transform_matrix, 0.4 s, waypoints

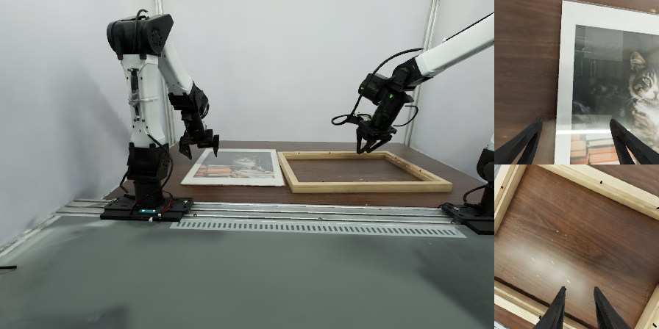R 264 -192 89, 33 22 -92, 51 -86 -3, 38. L 352 347 37, 47 -8 -88, 5 -99 11, 92. Camera -560 130 303, 95 6 -31, 6 -100 0
right matrix: 0.795 0.511 0.328 0.264 0.460 -0.859 0.222 -0.192 0.395 -0.026 -0.918 0.089; gripper: 0.038
left matrix: 0.884 0.048 0.466 0.352 0.095 -0.992 -0.077 0.347 0.459 0.113 -0.882 0.037; gripper: 0.092

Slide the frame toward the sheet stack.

right matrix: 0.926 0.175 0.334 0.294 0.162 -0.985 0.067 -0.334 0.341 -0.008 -0.940 0.084; gripper: 0.048
left matrix: 0.889 0.043 0.455 0.350 0.087 -0.993 -0.077 0.348 0.449 0.108 -0.887 0.033; gripper: 0.093
